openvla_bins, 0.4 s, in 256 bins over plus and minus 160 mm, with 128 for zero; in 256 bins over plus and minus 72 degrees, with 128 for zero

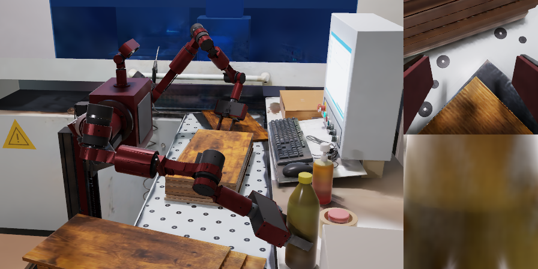R 254 256 1132, 86 45 23, -7 -35 93, 79. L 113 -24 2237, -32 93 -19, -84 -18 51, 61. Camera 827, 0 -94 -34

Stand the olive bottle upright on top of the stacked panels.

126 119 125 128 127 128 105 131 59 108 128 128 128 167
